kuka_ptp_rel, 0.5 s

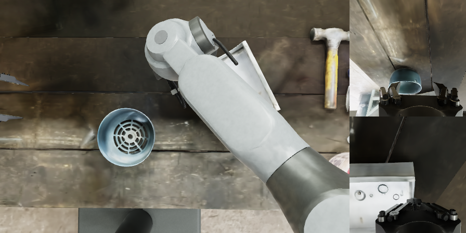R joints 37 56 -96 77 3 -21 -68, 591 -287 32, 15 -31 -94, 90 44 0, 2. L joints 123 48 -58 -82 106 22 -59, 476 143 154, -13 -72 -69, 99 -17 0, 71. Camera 415 -213 804, 4 4 -100, 0 -100 -4

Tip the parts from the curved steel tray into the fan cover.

R: PTP_REL {A1 6.21, A2 -0.82, A3 1.17, A4 7.28, A5 -0.33, A6 -0.41, A7 -3.28}
R: GRIP(0.0)
L: GRIP(70.5)
